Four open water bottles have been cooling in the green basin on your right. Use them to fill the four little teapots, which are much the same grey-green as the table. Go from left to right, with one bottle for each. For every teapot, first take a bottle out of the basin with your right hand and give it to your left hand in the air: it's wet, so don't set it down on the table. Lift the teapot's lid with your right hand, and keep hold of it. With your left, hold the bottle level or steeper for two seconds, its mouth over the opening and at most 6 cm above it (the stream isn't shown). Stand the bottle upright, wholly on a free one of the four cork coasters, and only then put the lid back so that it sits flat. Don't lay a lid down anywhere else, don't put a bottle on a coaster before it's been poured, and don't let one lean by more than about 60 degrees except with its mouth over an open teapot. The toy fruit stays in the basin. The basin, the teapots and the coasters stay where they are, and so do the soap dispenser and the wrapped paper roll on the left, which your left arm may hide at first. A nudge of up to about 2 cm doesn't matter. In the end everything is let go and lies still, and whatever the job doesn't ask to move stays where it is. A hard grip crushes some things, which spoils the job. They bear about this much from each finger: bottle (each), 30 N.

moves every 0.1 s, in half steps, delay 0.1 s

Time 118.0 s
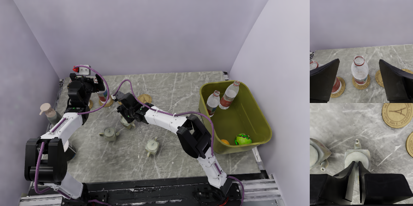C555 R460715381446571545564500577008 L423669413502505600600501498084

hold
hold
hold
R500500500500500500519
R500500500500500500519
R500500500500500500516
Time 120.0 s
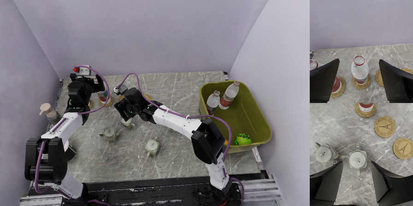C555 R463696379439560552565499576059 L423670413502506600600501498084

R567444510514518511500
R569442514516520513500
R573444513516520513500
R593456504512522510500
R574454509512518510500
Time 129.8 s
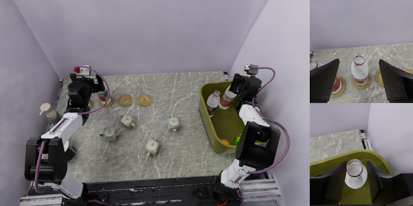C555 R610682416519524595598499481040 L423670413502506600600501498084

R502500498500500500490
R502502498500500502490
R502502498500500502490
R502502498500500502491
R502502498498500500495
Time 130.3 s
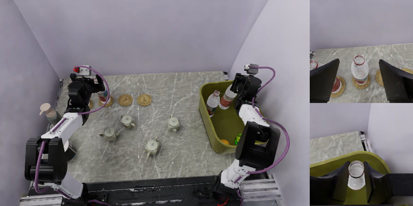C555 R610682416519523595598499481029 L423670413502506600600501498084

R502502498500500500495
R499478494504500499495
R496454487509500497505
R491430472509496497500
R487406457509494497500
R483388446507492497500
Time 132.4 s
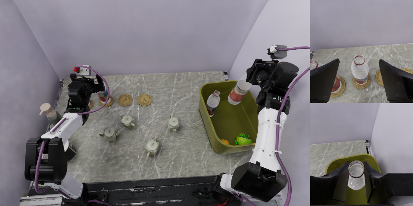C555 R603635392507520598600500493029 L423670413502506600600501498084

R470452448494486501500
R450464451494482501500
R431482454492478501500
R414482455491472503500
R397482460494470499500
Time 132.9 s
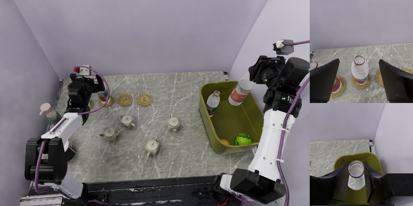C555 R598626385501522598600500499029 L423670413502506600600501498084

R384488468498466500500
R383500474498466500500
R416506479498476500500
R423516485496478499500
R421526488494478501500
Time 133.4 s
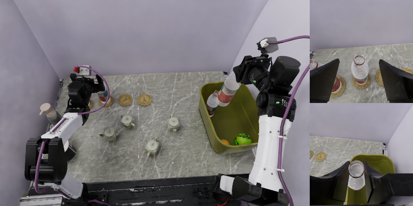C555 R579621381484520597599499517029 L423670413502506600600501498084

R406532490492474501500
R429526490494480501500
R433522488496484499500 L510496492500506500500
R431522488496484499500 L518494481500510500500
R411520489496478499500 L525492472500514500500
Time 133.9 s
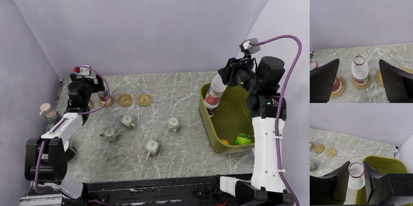C555 R564624381470522593595499531029 L423670413503506600600501497084

R431516490498484500500 L525492474500514500500
R434516493498484502500 L536492466498520500500
R432518496498484502500 L550496456496526499500
R416518496500480502500 L561500442494532501500
R431516498500484502500 L553502454494528501500
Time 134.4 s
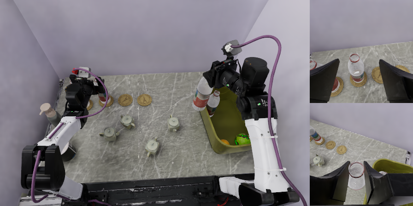C555 R549625379457523587590499544029 L427666407511503599599501489084

R433520503498486502500 L557502453496530501500
R430520506498486502500 L559508451494532501500
R412522505498480502500 L567516441489536502500
R432520505498484502500 L555512453491530503500
R435518503498484502500 L555506451493530503500
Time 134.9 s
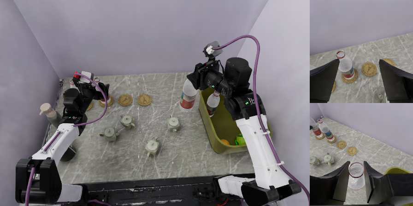C555 R533627378445523580583499556029 L436662398527502596596501473084

R431514502498484500500 L558510447491532503500
R409514498500478500500 L565518438489536504500
R427510500500484502500 L553518450489530502500
R431500498502484502500 L554514448491530503500
R429490498505484505500 L556516447489532502500
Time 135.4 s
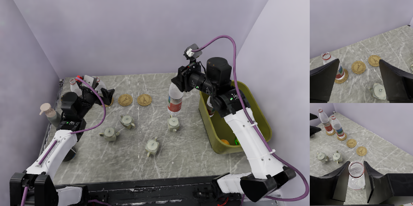C555 R519631378436526572575500566029 L444658389542501591591502458084

R412488495505478505500 L565520438487536504500
R428490496505482505500 L553518450489530504500
R428494496504482503500 L554518448489530504500
R426492495503482505500 L554520446489532504500
R408488492505476505500 L562522438487536504500
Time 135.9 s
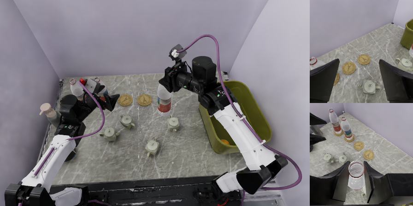C555 R506633378429526565567500574029 L453655380556501583583502444084

R426490493505480505500 L549522450489528504500
R430494492503480505500 L547520451489528504500
R437492489503482505500 L542524455489526504500
R433484486505480505500 L542526457487526504500
R436486485505480505500 L540522458489524504500
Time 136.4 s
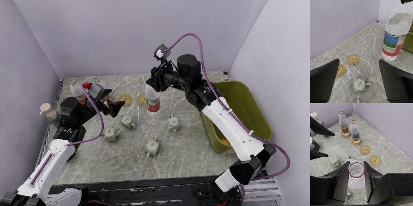C555 R493634378422526558560500580029 L461653371569501573573503431084

R446490487504482503500 L534522465489520504500
R463490490504486503500 L524524476489514504500
R468490488504488503500 L521524481489512504500
R472490487504488503500 L519522483489512504500
R470490487504488503500 L519520483491512503500
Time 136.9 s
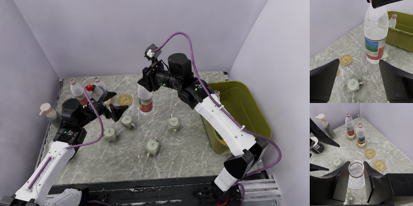C555 R485634378419525553555501584029 L466653366575502567567502425084

R468492486504486503500 L519516483491512503500
R470494487504486503500 L517512483493510503500
R470494487504488503500 L518512481493512503500
R472490487504488503500 L517512485493510503500
R478488488504490503500 L512514488493508503500
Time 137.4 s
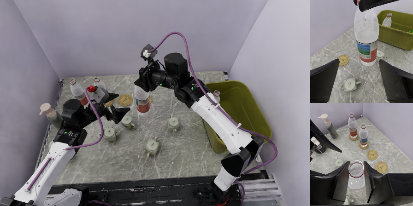C555 R482635378417525550552501586029 L468653364577503563563502423084

R484486487504492503500 L511516494493506503500
R488490488504492503500 L509516495493506503500
R488492488504492503500 L507514495493504503500
R488492486504492503500 L507514495493504503500
R490492488504494501500 L507514497493504503500
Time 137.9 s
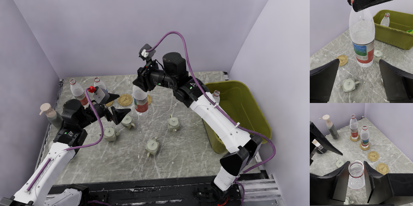C555 R480634377416524548550501587029 L469654363578504562562502422084

R493494493 L504510499
R499496496 L502506500
R502496500
R502496500 L501500504
L501498504
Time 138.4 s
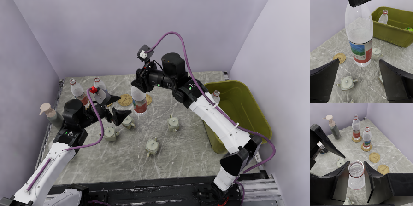C555 R479633376415524546548500588029 L469655362579506560561500420084

R502496502 L501496504
R502498500 L500494502
L500494502
hold
hold
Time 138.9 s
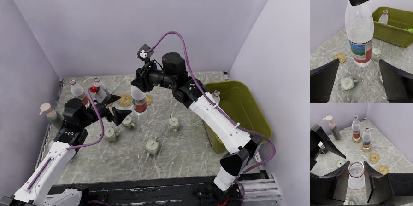C555 R479633376415523546548500588029 L469655362579506560561500420084

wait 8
L516500513
L530500524
L550498539
L553496546
L538490541505494497500
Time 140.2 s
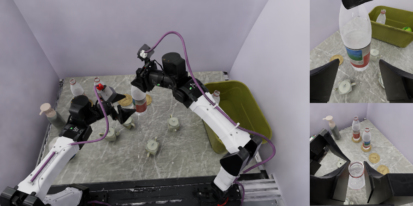C555 R479633376415523546548500588029 L475656365581508557558499418084

L528484537507492497500
L523482532507492497500
L525478531507494495500
L522484526507494497500
L516488523505494497500
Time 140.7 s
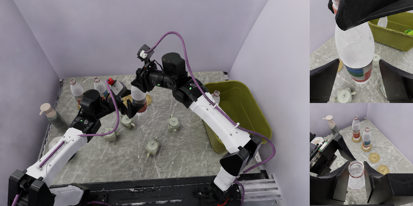C555 R479633376415524546548500588029 L483656371581508558558500419084

L509488518505494497500
L507486515505494497500
L509486516505496497500
L513486517505496497500
L515488517505496497500
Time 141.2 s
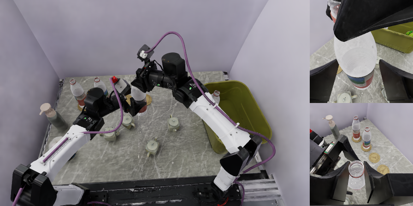C555 R479633376415524546548500588029 L485656373581508559559500419084

L510490514503496496500
L505488509503496496495
L499486508503496496495
L499486506505496497490
L499488504503496496490
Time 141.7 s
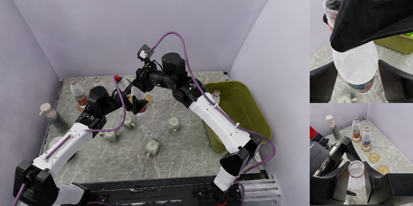C555 R479633376415524546548500588029 L487656375581508559559501419079

L499490504503496496490
L499492504503498496490
L500492502503498496490
L500496500500498498490
L500498502500498498490
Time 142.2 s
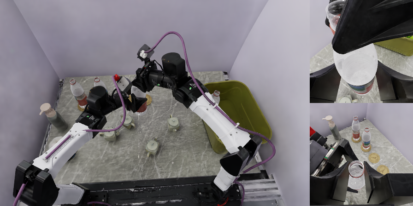C555 R479633376415523547548500588029 L487655375580507560560501420064

L498498502500498498490
L498500502500500500490
L498500502502500500505
hold
hold
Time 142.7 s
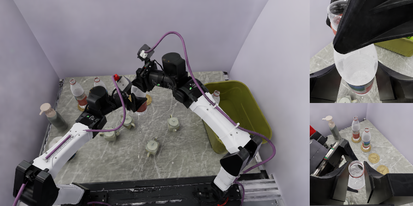C555 R479633376415523547548499588029 L487655375580506560560500420062

hold
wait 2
R500502500498500500518
R500502500498500500518
R500502500498500500514
L500508498
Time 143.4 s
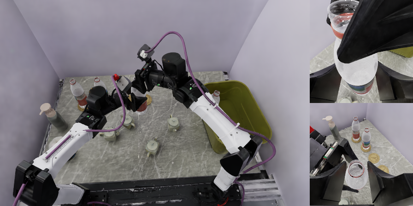C555 R479633376415523547548499588045 L487654375580505560560501420062

L501510496
L500510498
L500508498
R520500491 L500506498
R540498481 L500506498
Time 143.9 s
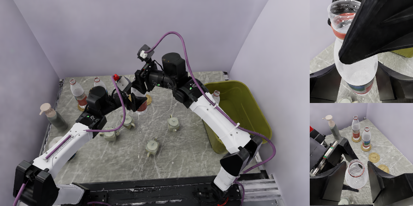C555 R479633376415524547548500588046 L487654376580505560560502420062

R565500467 L500506498
R579496455 L500506498
R572494462 L500504498
R559520464499498496500 L498506500
R544550467494498489500 L498504500
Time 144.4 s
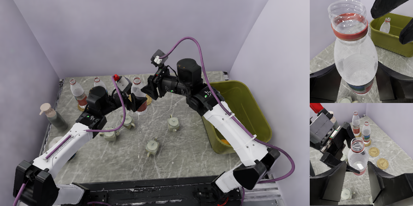C555 R491632368415523548549500587046 L487654375580505560560501420062

R539580472489498482500
R537594476488500478500 L486502500498494500500
R534594478488502478500 L469504501498490500500
R535594476490502478500 L457504503498484500500
R531598475488504476495 L437494503500478498500
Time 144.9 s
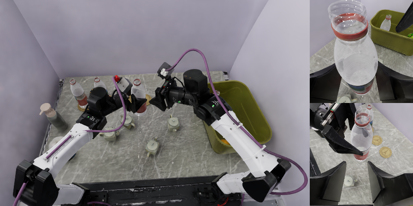C555 R498644361417533545549503587046 L486657375579508561561500421062

R526600476490506474495 L422482503505472497500
R522600477490506474490 L416480502507470497500
R512604476488506474490 L427480502505474497500
R503604472488504474491 L441484502505478497500
R499602473488504474500 L451488504503482496500
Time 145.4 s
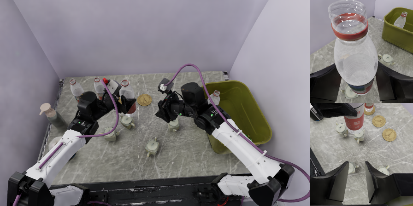C555 R503661356425548545553503585033 L473658376569508572572500431062

R490602474488506474500 L467490500503486496500
R486598475488508474500 L480486501503490496500
R481598479488508476500 L490482498503494496500
R475604481486510475500 L492480497
R474610485486512473500 L495480495
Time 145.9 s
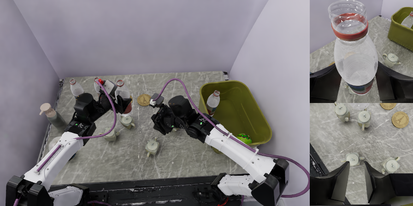C555 R500677348432561541553502585031 L468659377564509576576500436062

R468606486488512476500 L495480495
R473598491491510480500 L496480497505498497500
R480586499494510487500 L496484497
R486574502495508491500 L498492502
R485562504499506494500 L500494502
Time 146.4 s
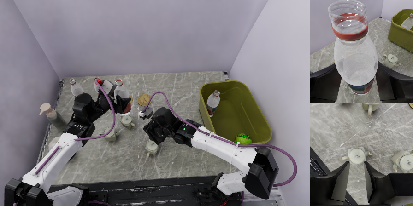C555 R496694344443573537556501583031 L468658376563508577577501436062

R485552504499504494500 L500496502
R487540504 L500496502
R491536505 L500496502
R495536503 L500496502
R495540503 L500496502
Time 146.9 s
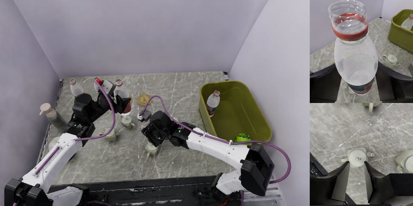C555 R495700344445574538557501582031 L468658376563508577577500436062

R496542501 L500496502
R495540503 L500496502
R495540503 L502496502
R495534503 L502496500
R496528501 L502496500
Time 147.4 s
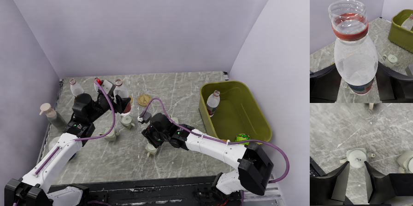C555 R495704344445574538557501582031 L467658376563508577577500437062

R496522501 L502496500
R496522501
R498522502
R498522500
R500520500
